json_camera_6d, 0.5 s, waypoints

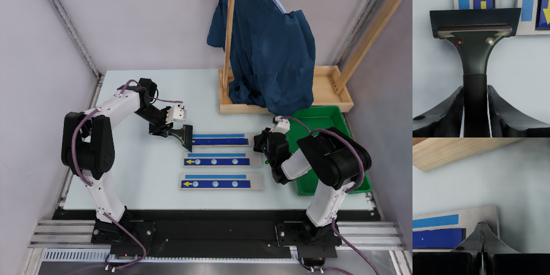R 206 -2 962, -12 -61 78, 93 20 31, 0. L -154 -24 928, 55 41 73, 0 88 -48, 28. Camera 858, -2 -51 -86
{"right": {"position": [0.206, -0.002, 0.962], "rotation": [0.346, -0.768, -0.539, 0.930, 0.204, 0.306], "gripper": 0.000}, "left": {"position": [-0.154, -0.024, 0.928], "rotation": [0.836, -0.264, -0.481, -0.002, 0.875, -0.484], "gripper": 0.028}}

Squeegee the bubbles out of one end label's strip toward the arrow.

{"right": {"position": [0.207, 0.005, 0.966], "rotation": [0.334, -0.791, -0.513, 0.934, 0.203, 0.294], "gripper": 0.000}, "left": {"position": [-0.184, -0.009, 0.918], "rotation": [0.868, -0.254, -0.426, -0.009, 0.850, -0.526], "gripper": 0.000}}
